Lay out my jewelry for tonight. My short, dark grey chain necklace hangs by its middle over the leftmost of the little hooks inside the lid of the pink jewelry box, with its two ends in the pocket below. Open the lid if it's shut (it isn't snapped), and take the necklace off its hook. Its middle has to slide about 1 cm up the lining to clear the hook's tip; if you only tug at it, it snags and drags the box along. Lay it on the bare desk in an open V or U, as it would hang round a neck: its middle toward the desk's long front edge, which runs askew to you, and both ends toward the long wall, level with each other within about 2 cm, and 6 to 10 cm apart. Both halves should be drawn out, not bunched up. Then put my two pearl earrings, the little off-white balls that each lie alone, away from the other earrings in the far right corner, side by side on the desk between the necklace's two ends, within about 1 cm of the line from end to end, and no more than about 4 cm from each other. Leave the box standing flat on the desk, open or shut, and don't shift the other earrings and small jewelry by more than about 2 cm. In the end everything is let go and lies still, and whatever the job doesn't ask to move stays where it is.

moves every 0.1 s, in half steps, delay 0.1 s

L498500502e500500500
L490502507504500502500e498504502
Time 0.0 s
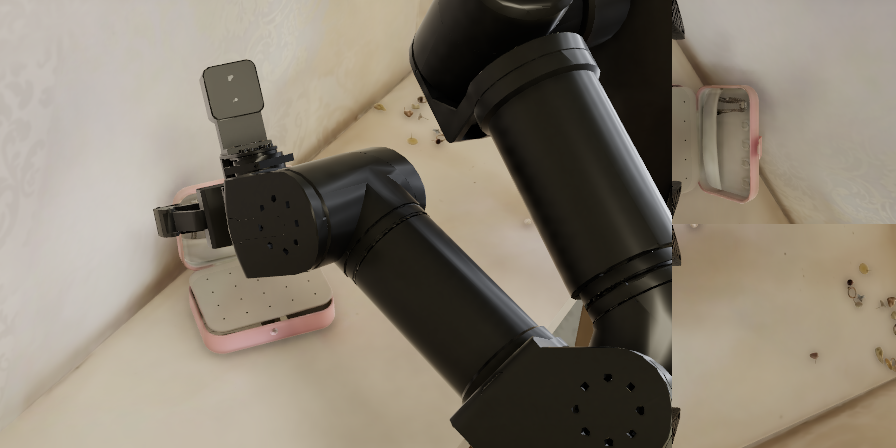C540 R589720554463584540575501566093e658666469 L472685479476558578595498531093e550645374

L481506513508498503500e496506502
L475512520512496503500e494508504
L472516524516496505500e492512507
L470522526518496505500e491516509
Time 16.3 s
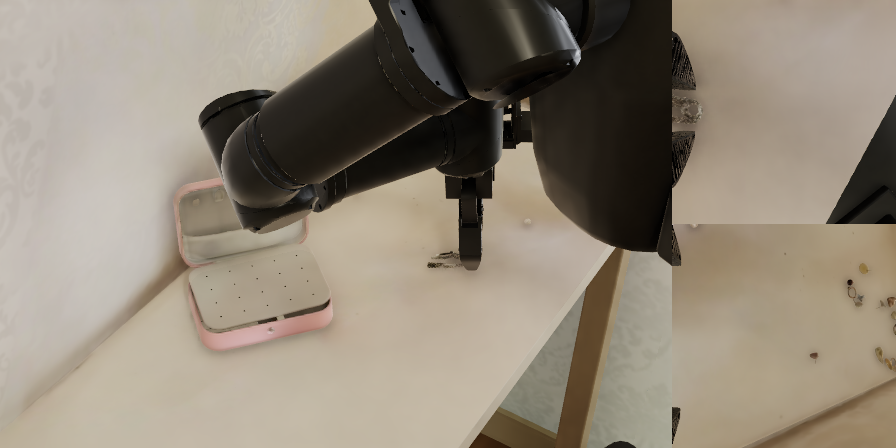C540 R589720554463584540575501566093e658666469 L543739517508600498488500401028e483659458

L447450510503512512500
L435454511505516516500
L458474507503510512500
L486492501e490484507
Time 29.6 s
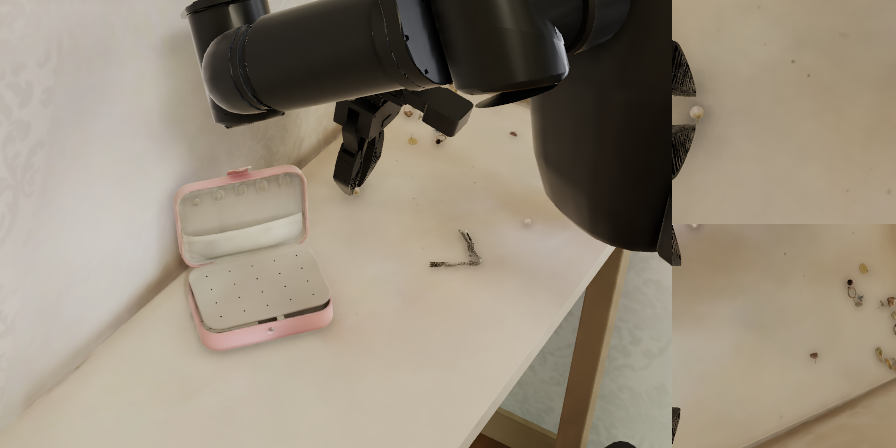C540 R589720554463584540575501566093e658666469 L506740554487599510445501417019e479643476

L504504496
L504504496
L502502496
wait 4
L498500500500500500488
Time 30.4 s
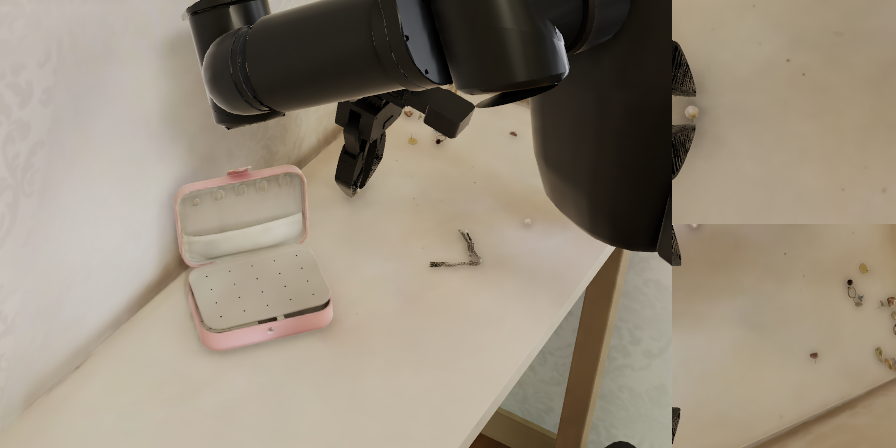C540 R589720554463584540575501566093e658666469 L507740553487599509444501417019e480643476

L498500500500500500488
L498500500500500500492
hold
hold
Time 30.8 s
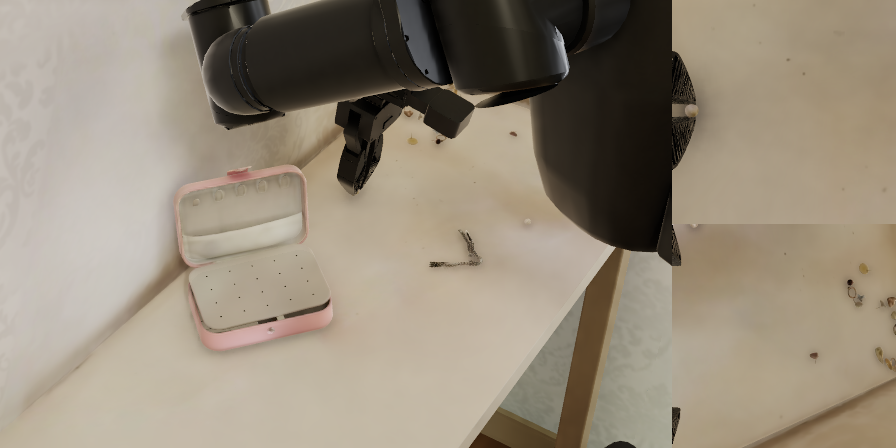C540 R589720554463584540575501566093e658666469 L507740553487599509444500417007e479643475

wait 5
L504480496
L506460494498500498500
L526464476491506489500
L541480461487512483500
L535494461489510487500
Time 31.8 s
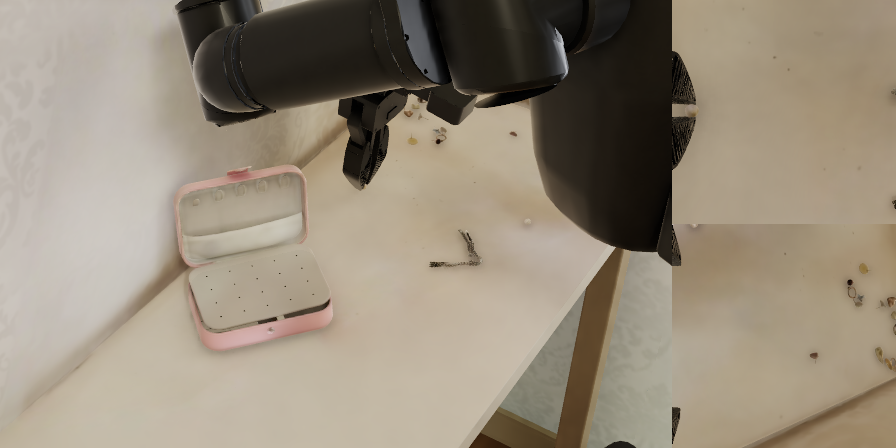C540 R589720554463584540575501566093e658666469 L510736549492600505442499419007e477641474

L537496461489510485500
L547496452485512481500
L537498459487510485500
L537500459487510485500
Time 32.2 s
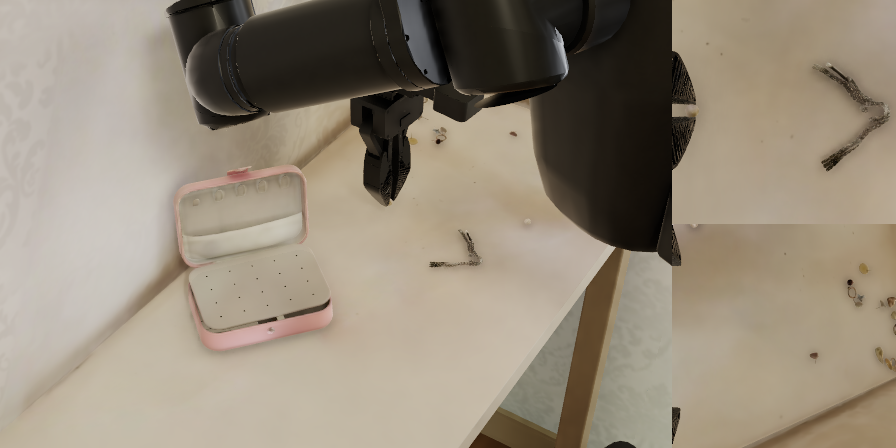C540 R589720554463584540575501566093e658666469 L519735539505600494435499424007e476641472

L544500449485512483500
L537500457487510487500e505518490
L535500459487508487500e507518491
L539500463487508485500
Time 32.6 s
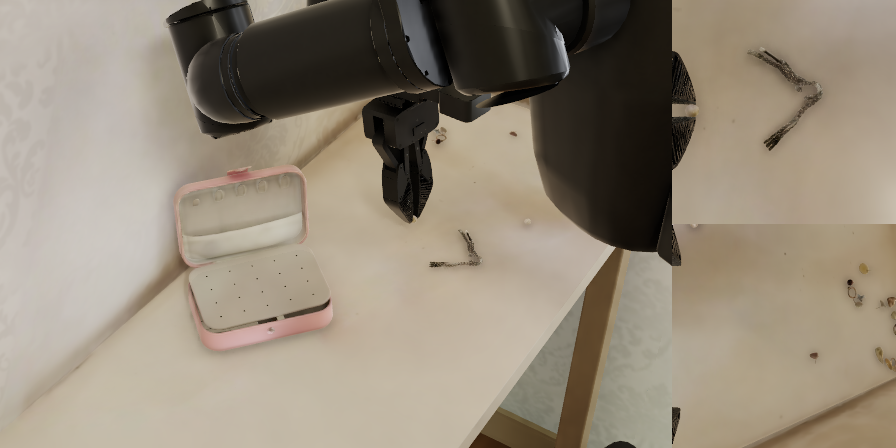C540 R589720554463584540575501566093e658666469 L527735529514598483429498430007e476643471

L534498467489508487500
L528498474491506491500
L522506478493504492500
L519512485496504494500
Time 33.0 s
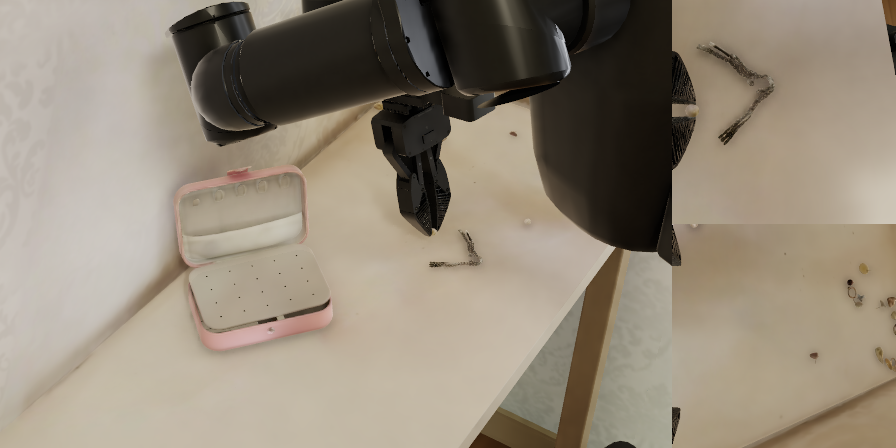C540 R589720554463584540575501566093e658666469 L531735524520595477426499432007e477644471

L515514487496504496500
L513510491498504496500
L510510495
L506510498
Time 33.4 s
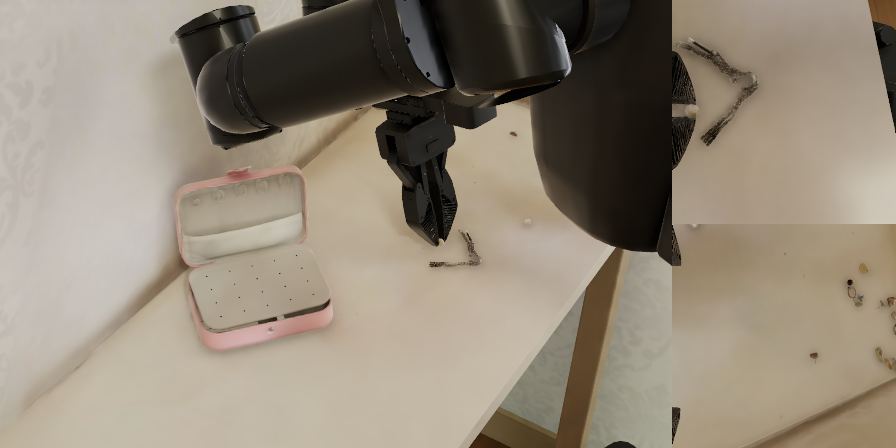C540 R589720554463584540575501566093e658666469 L533737522522594474425500434007e478646471

L506512498
L506512500
L506512500
L506506500
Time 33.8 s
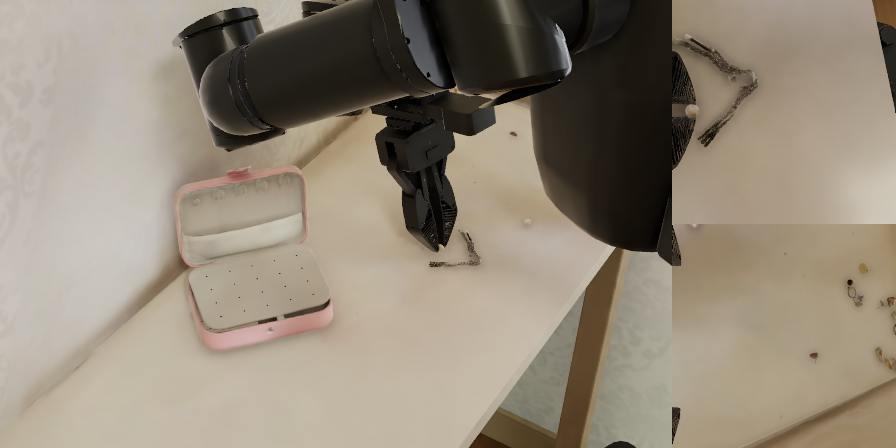C540 R589720554463584540575501566093e658666469 L533740522522594474425500434007e479646472

L506502498
L506500500
L506500500
L504500500
L506500500
L504500500
hold
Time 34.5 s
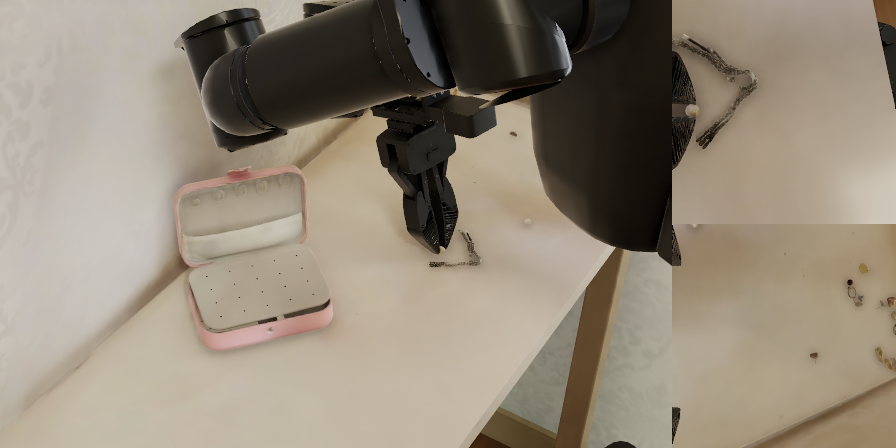C540 R589720554463584540575501566093e658666469 L534740522522594474425500434007e479647472

hold
hold
L500500500500500500512
L500500500500500500512
L500500500500500500509
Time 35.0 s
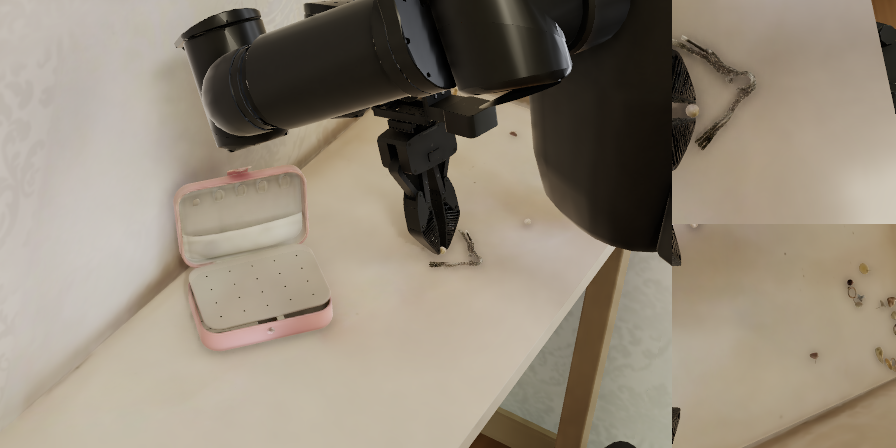C540 R589720554463584540575501566093e658666469 L534740522522594474425500434012e479647472

hold
hold
hold
hold
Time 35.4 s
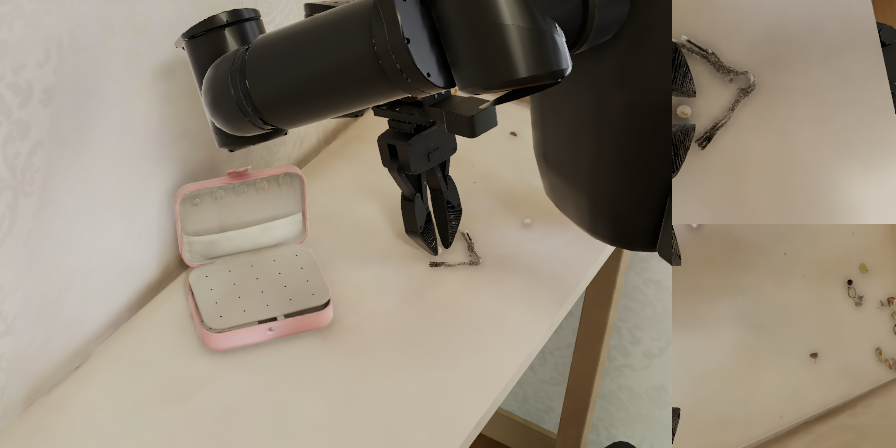C540 R589720554463584540575501566093e658666469 L534740522522594474425500434017e479647472

L504480502500496500500
L508460505
L523466518500482498500
L536482531500468498500
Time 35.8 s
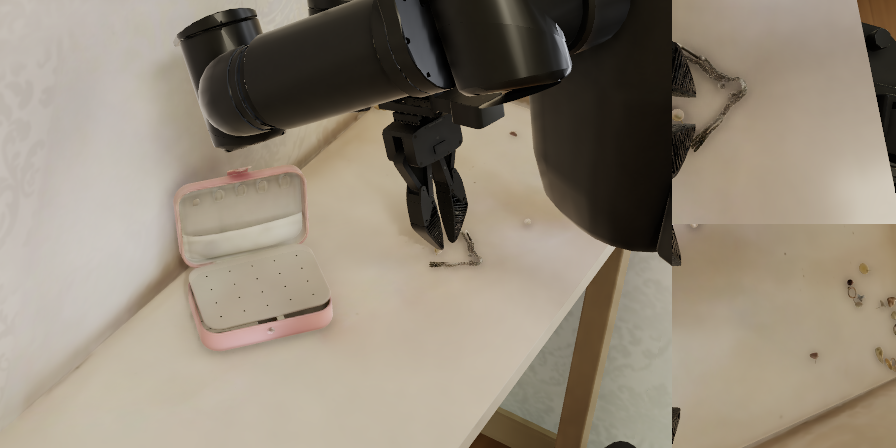C540 R589720554463584540575501566093e658666469 L537735523524594475429499430017e479647471

L548492529500462498500
L556492528500464496500
L556492530500466496500
L554492530500464496500
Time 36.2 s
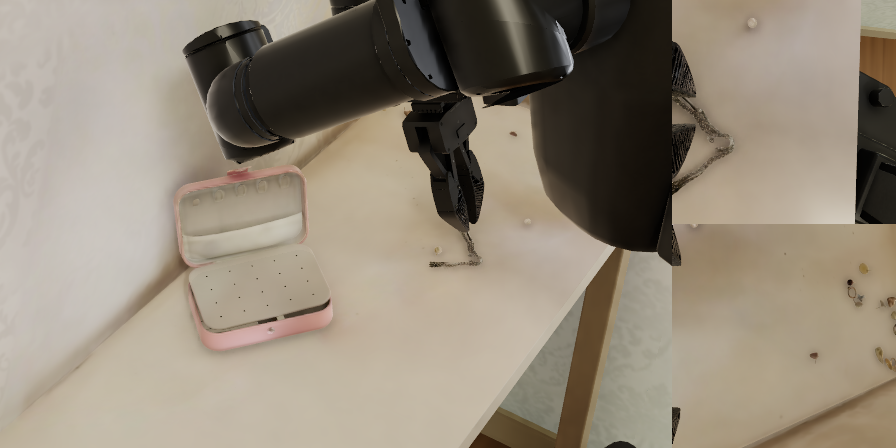C540 R589720554463584540575501566093e658666469 L546734529530594482450499413017e482650471

L552492528500468498500
L544492523500474498500
L536492519502478498500e524524496
L519496511502488498500e514518493
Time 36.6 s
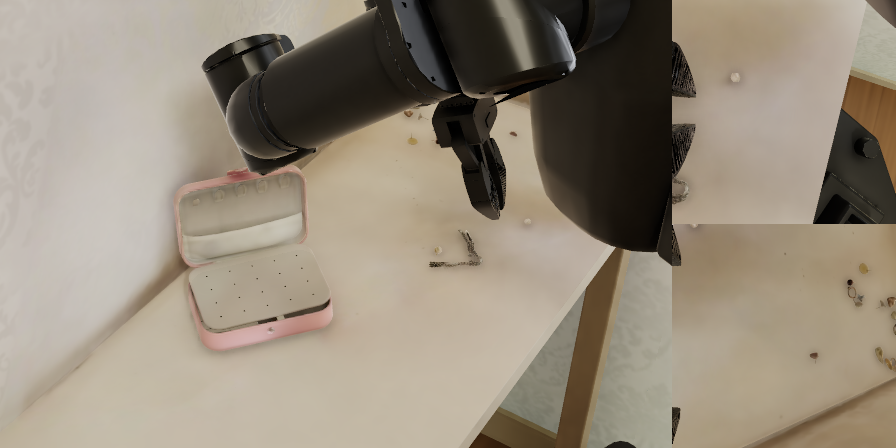C540 R589720554463584540575501566093e658666469 L554733533534593488467499406017e485653471

L519496507500490496500
L515496513500488498500
L519496513500488498500
L515496509500492498500
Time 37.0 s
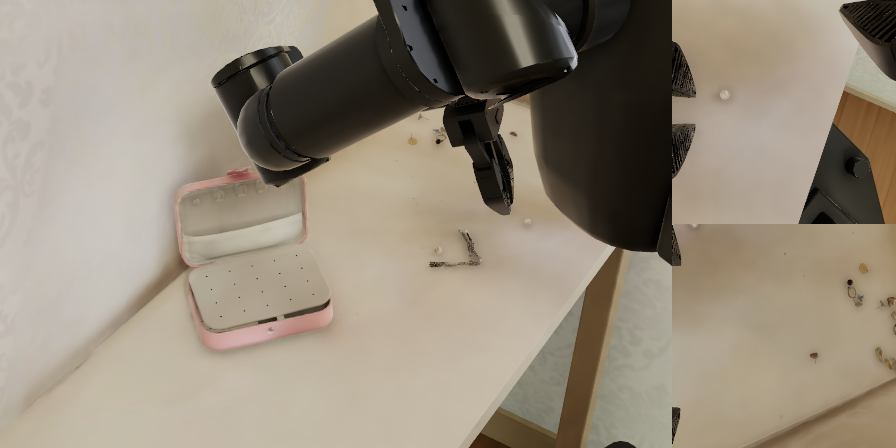C540 R589720554463584540575501566093e658666469 L558733535536593491476500403017e488656471

L511496509500492500500
L511498509500492500500
L513496507502494498500
L511498507502494500500
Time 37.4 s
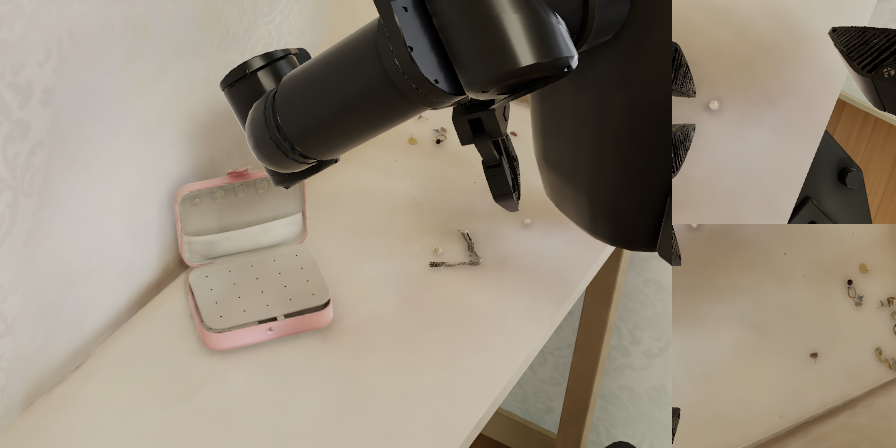C540 R589720554463584540575501566093e658666469 L560733536536593492480499402017e490657471

L505498508500494500500
L504498504
hold
hold
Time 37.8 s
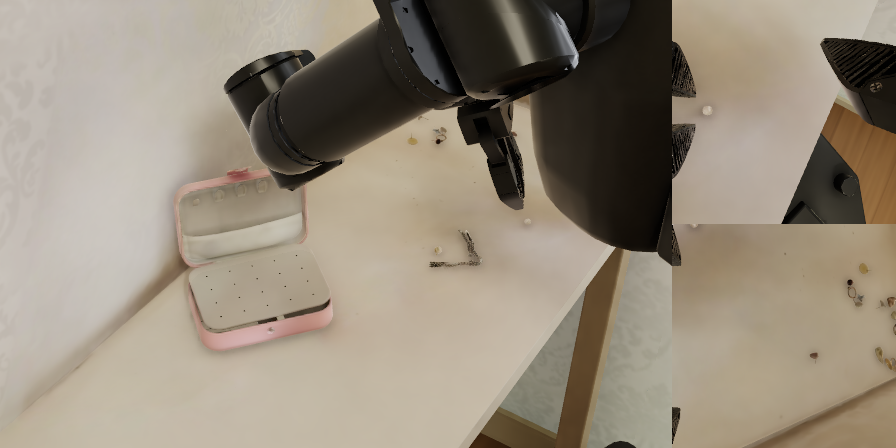C540 R589720554463584540575501566093e658666469 L561733537537593493483500401017e491658472

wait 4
L504510500
L508520499
L508516497
L508514495
L508516497
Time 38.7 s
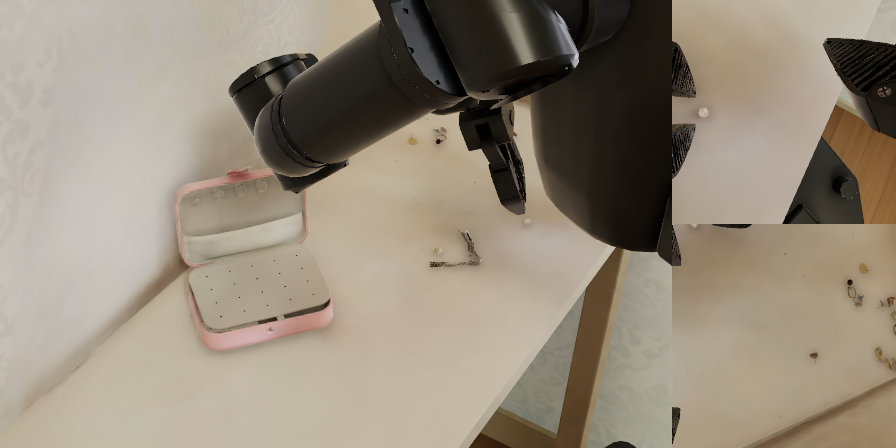C540 R589720554463584540575501566093e658666469 L562735537537593494484500401017e492659472

L510516495
L506510496
L504508498
L504510498
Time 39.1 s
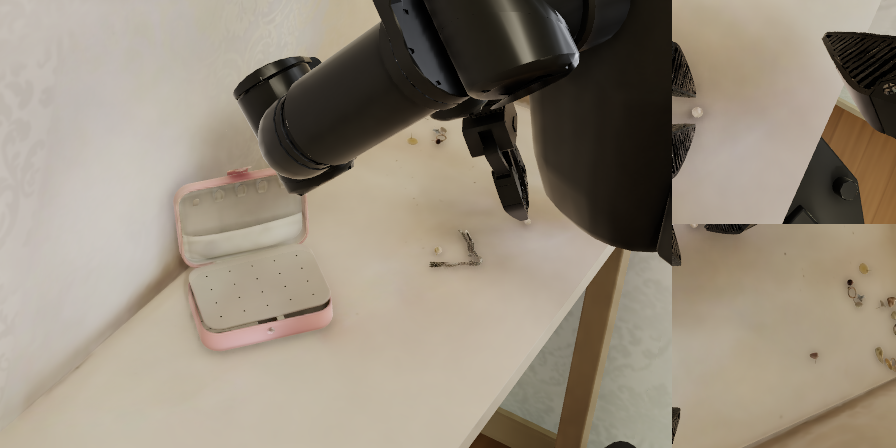C540 R589720554463584540575501566093e658666469 L563737537537593494484500401017e493659472

L506512498
L508512497
L508512497
L506508496
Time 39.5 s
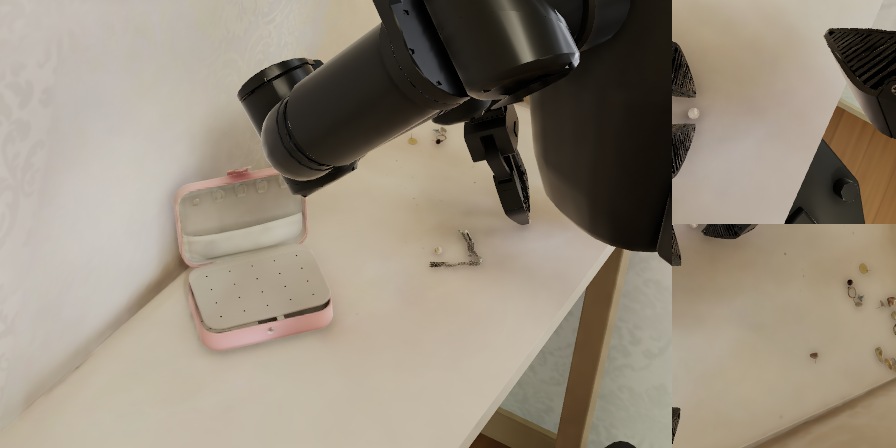C540 R589720554463584540575501566093e658666469 L563739537537593494484500401017e494660472

L502502496
hold
hold
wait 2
L500502498500500500489
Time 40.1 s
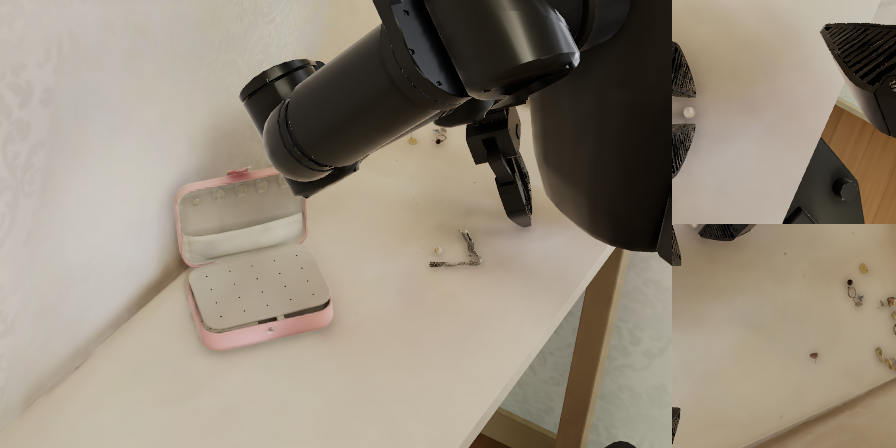C540 R589720554463584540575501566093e658666469 L564740537537593494484500401017e494660472

L500502500500500500489
L500502500500500500492
hold
hold
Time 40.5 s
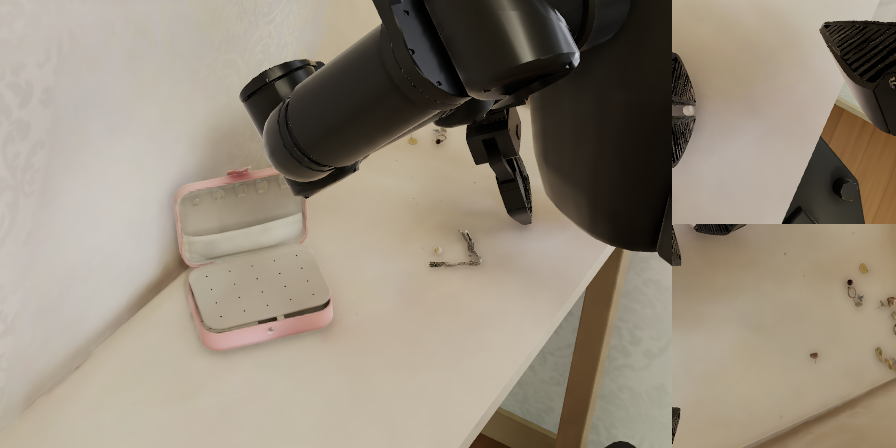C540 R589720554463584540575501566093e658666469 L564740537537593494483500401006e494660471

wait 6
L492480497
L486458495
L461464491502494502500
L439482486502490502500
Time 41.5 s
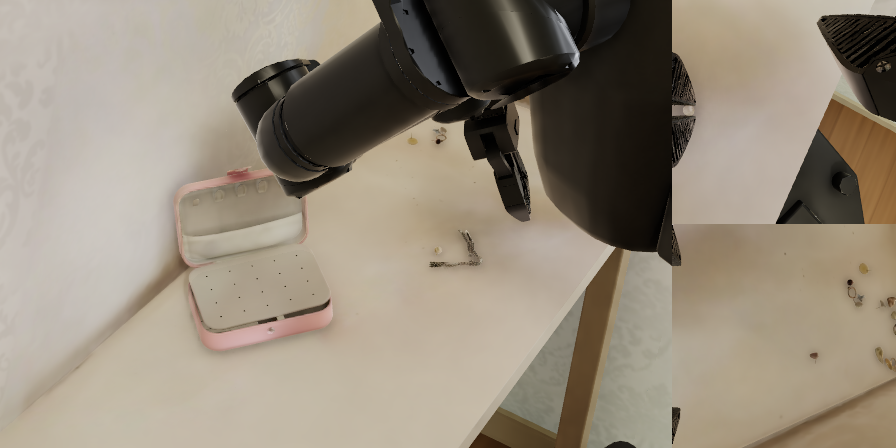C540 R589720554463584540575501566093e658666469 L562736535537593493484499401006e492659470

L426496477500488504500
L430498475500488504500
L438496479502490502500
L445496482500492502500
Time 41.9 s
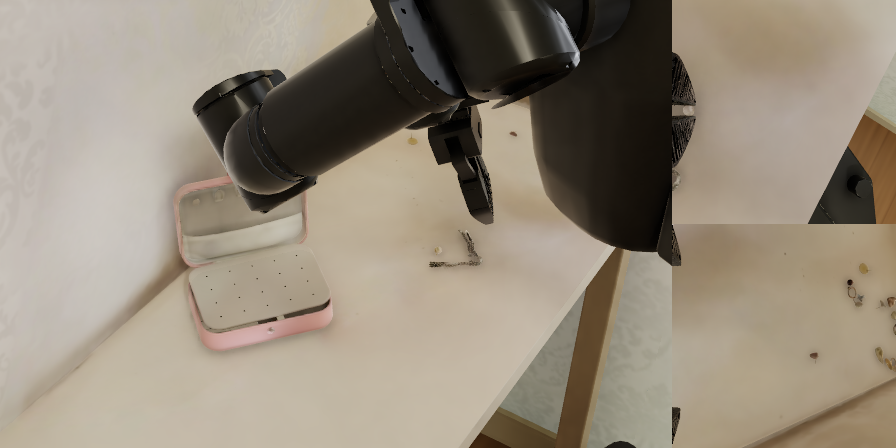C540 R589720554463584540575501566093e658666469 L549735531535594497491500400006e484657462

L457496485500494500500
L475496492
L481504493500496500500
L484506495
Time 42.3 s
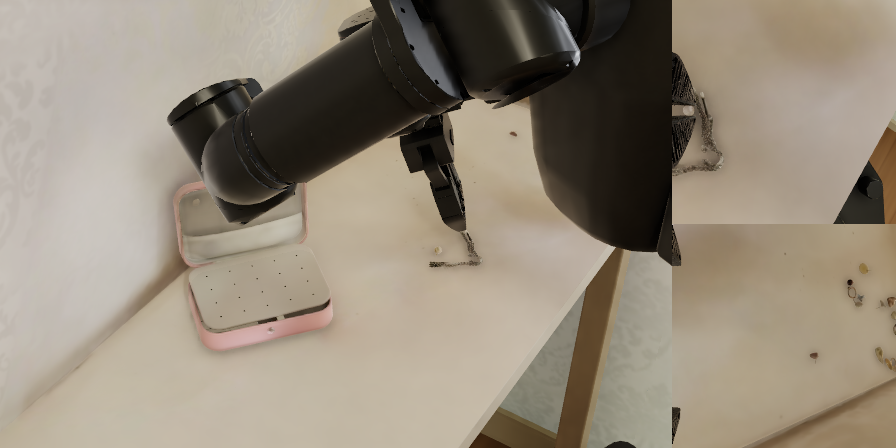C540 R589720554463584540575501566093e658666469 L541736528534594498495500400006e479656457

L483508493
L486506497502498500500
L492504499
L496504500
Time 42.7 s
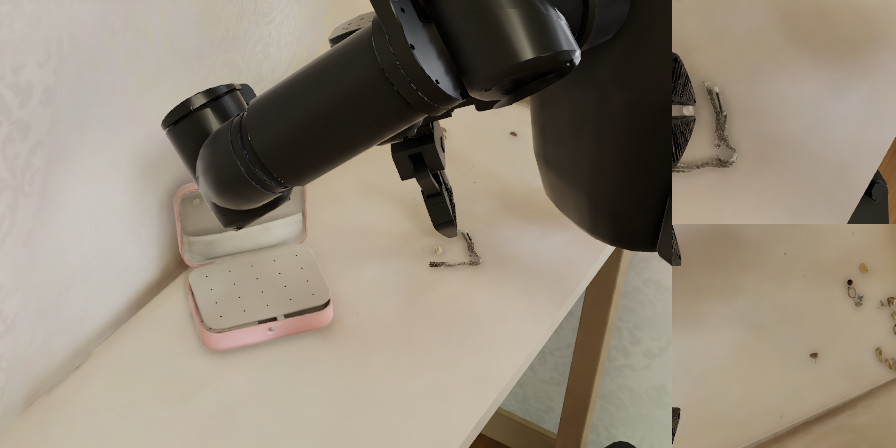C540 R589720554463584540575501566093e658666469 L538738527534594499497500400006e478656455

L500506502
L500508502
L502508502
L504508502
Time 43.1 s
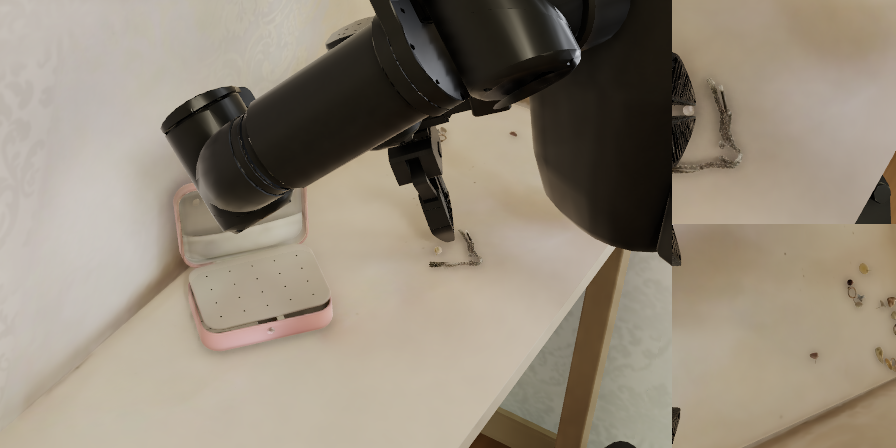C540 R589720554463584540575501566093e658666469 L538739527534594499497500400006e478656454

L504504500
hold
hold
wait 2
L502500500500500500513
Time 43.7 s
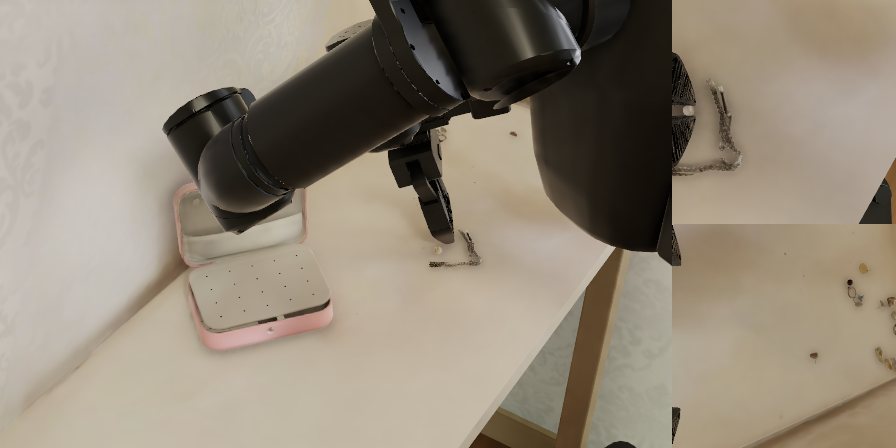C540 R589720554463584540575501566093e658666469 L538740527534594499497501400006e479656454

L502500500500500500513
L502500500500500500511
hold
hold
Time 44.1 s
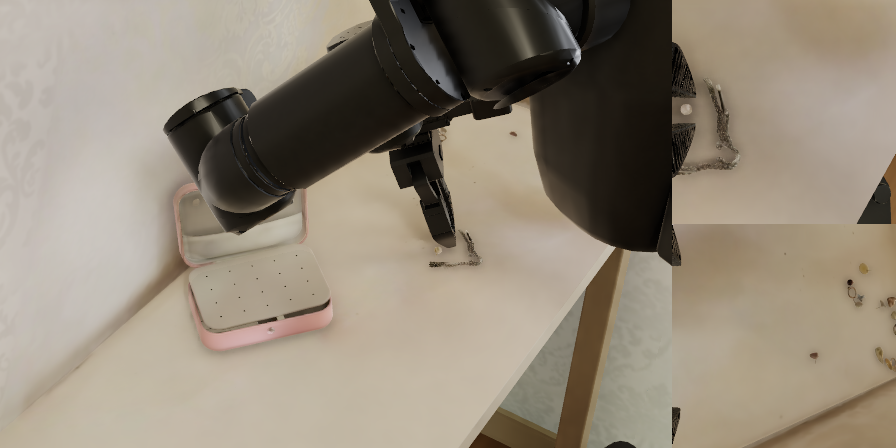C540 R589720554463584540575501566093e658666469 L538740527534594499497500400017e479657454

hold
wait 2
L498476500500500502500
L496454500500502504500
L486450505503512516500
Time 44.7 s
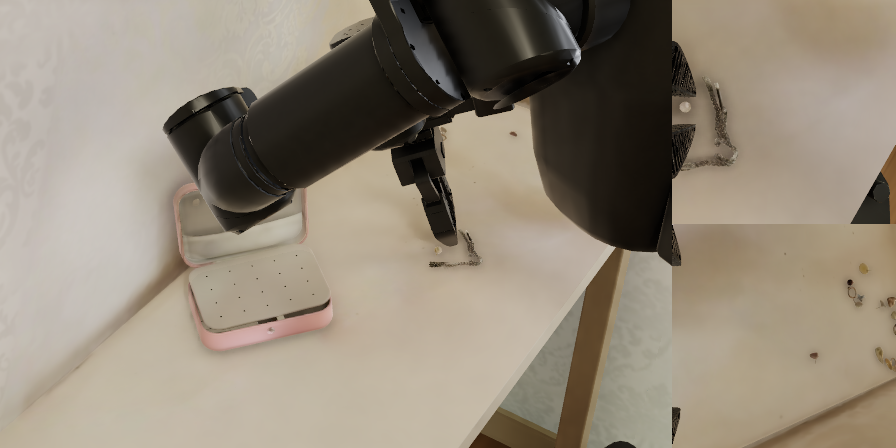C540 R589720554463584540575501566093e658666469 L539736527533594499496500400018e478655456

L476460506504518526500
L482462501504522530500
L484462501506522530500
L482462501506524530500
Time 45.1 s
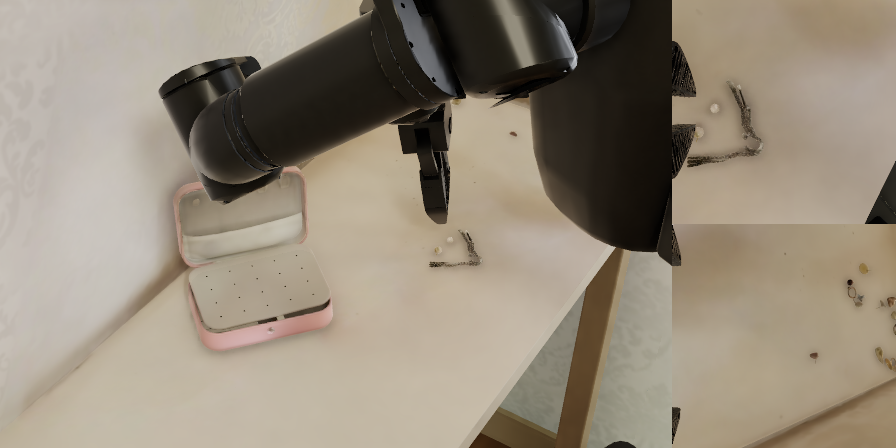C540 R589720554463584540575501566093e658666469 L534729527516599498485501401018e477651460

L480464501504524532500
L488478503503514518500
L500492502500504506500
hold
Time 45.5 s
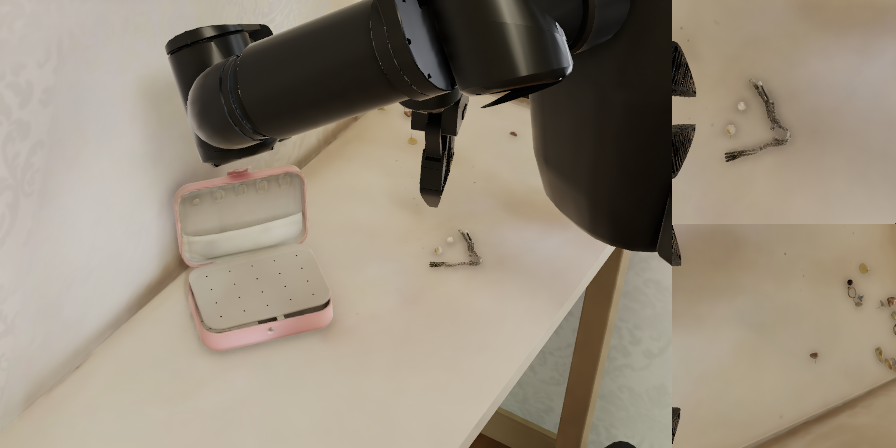C540 R589720554463584540575501566093e658666469 L532724527500600500473500404018e476647466

hold
L496500500
L496500500
L496500500
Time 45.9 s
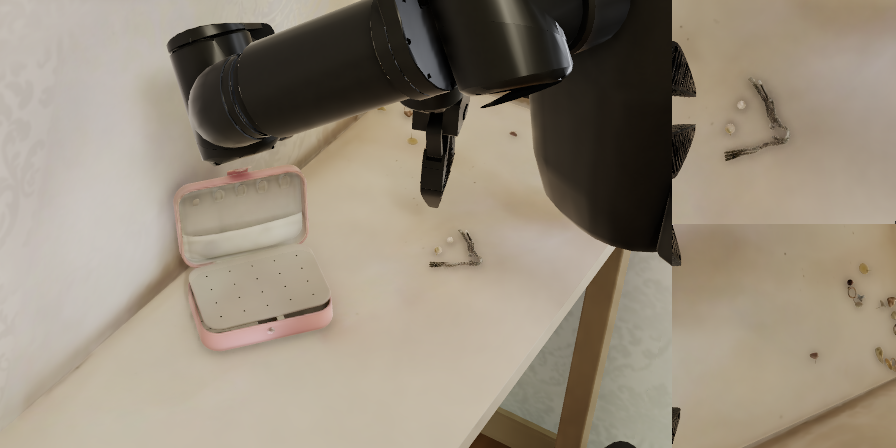C540 R589720554463584540575501566093e658666469 L532724527500600500473500404018e476647467

hold
hold
hold
hold
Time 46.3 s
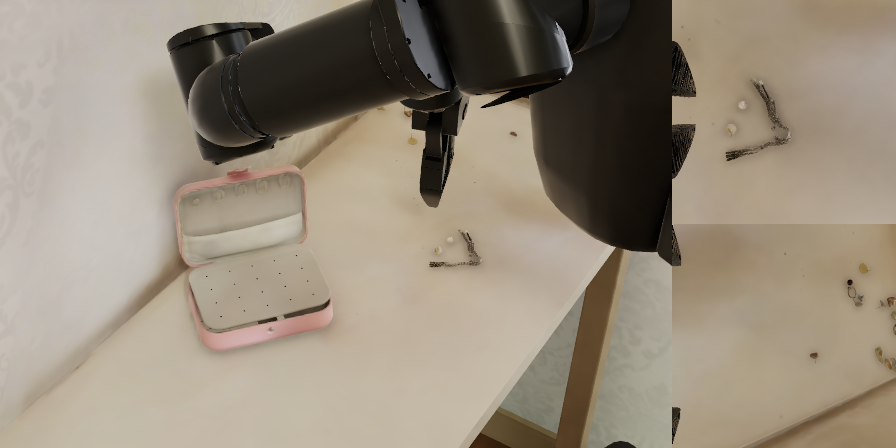C540 R589720554463584540575501566093e658666469 L532724527500600500473500404018e476647467

hold
hold
hold
hold
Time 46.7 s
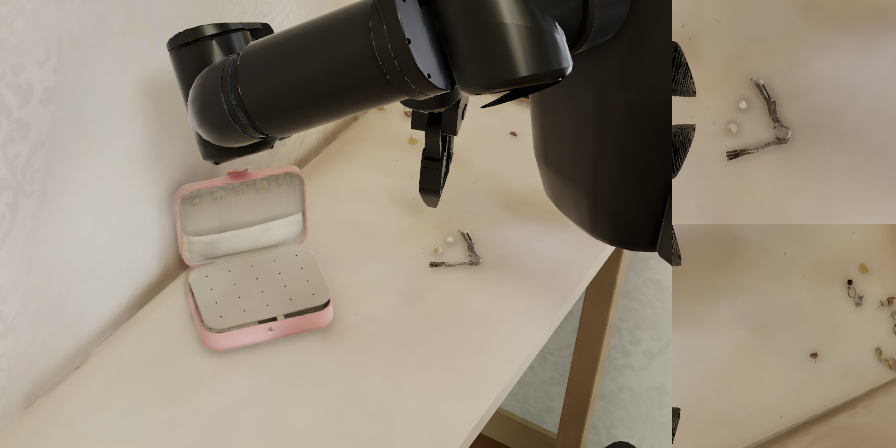C540 R589720554463584540575501566093e658666469 L532724527500600500473500404018e476647467

hold
hold
hold
hold
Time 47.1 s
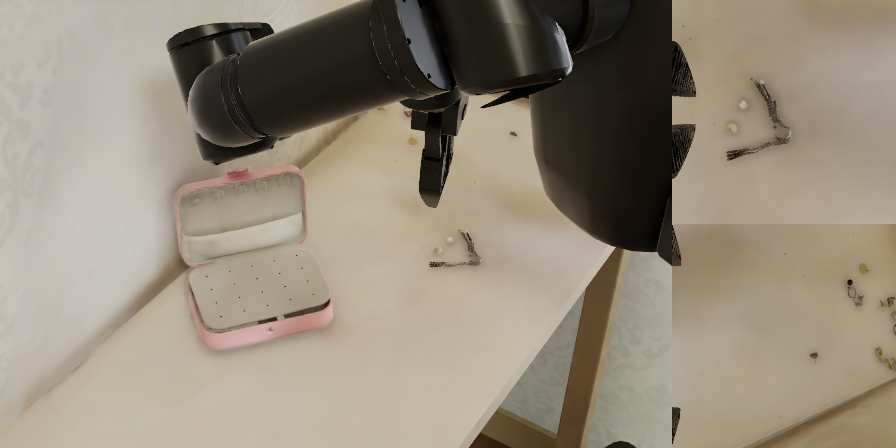C540 R589720554463584540575501566093e658666469 L532724527500600500473500404018e476647467

done
